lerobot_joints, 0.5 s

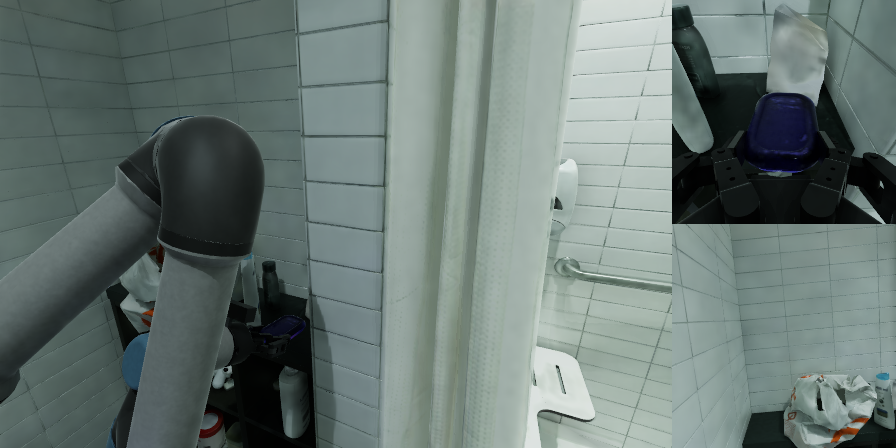R joints -227 -36 145 -259 -65 -14, 487 -168 350, 85 -27 -46, -31 -95 0, 61. Camera -71 -427 798, 93 19 -31, 19 -98 -2
{"j1.pos": -226.7, "j2.pos": -36.1, "j3.pos": 145.5, "j4.pos": -259.0, "j5.pos": -64.6, "j6.pos": -13.7, "grip.pos": 71}

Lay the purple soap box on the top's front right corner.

{"j1.pos": -227.7, "j2.pos": -27.5, "j3.pos": 135.5, "j4.pos": -261.9, "j5.pos": -59.5, "j6.pos": -14.1, "grip.pos": 24}
